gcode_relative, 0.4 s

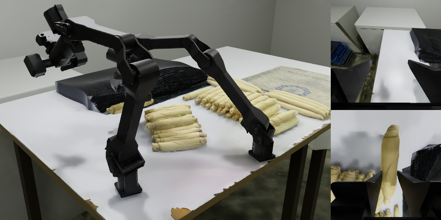R 391 90 107, 29 5 -96, 94 19 29, 33. L 323 371 277, 70 30 -65, 40 -92 1, 86. Camera -811 461 604, 85 -36 -39, -39 -92 0

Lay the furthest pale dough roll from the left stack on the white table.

T1 G91 G1 X-27.1 Y84.8 Z-7.0 A1.7 B-7.0 C6.8 S31.9
